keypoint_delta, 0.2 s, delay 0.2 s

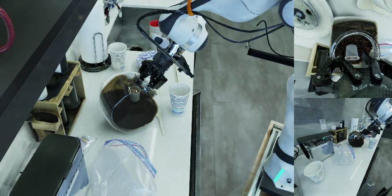R -21 770 942, -61 72 -34, 48 -1 -88, 57. Camera 915, 0 66 75, 100 0 0

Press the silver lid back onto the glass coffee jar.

R519437526537531518537532519
